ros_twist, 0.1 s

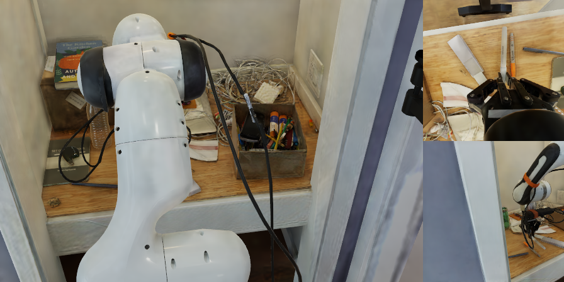R 646 78 48, -13 2 -99, 4 100 1, 16. Camera -445 -40 961, 78 -5 -62, -7 -100 0

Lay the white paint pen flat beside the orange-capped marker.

twist: {linear: {x: 0.005, y: 0.006, z: -0.027}, angular: {x: 0.03, y: -0.04, z: 0.04}}
gripper: {position: 0.000}
